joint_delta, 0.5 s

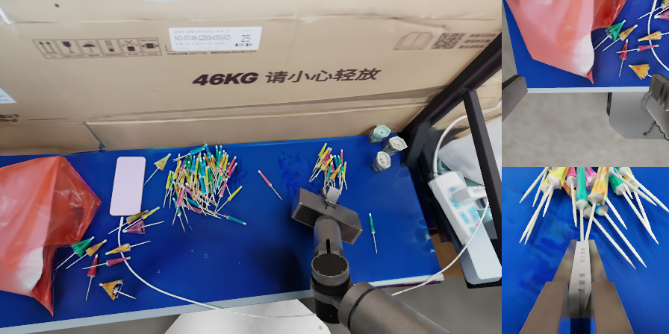R joints 131 -115 -64 2 56 -42 -60, 508 -207 25, 68 -28 -68, -45 -89 -8, 0. L joints -127 -59 131 -114 -52 116 -56, 386 447 280, 2 0 -100, 3 -100 0, 78. Camera 281 56 772, 38 -10 -92, -8 -99 8

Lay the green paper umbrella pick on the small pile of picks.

R623532527751439372607499
